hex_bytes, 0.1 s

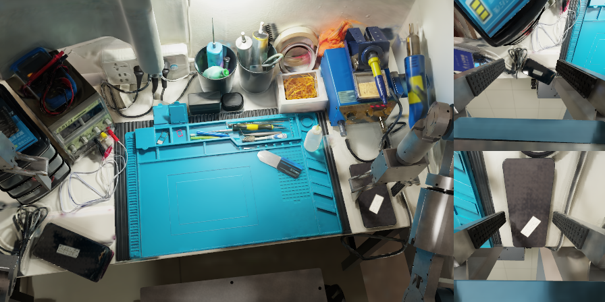R 338 997 358, 0 100 0, 99 0 12, 86. L -391 826 309, 2 100 -2, 100 -2 10, 92. Camera 1000, 0 90 43, 100 0 0

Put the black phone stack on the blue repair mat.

80F7FF7EC7FE80880719E800800800800800800040
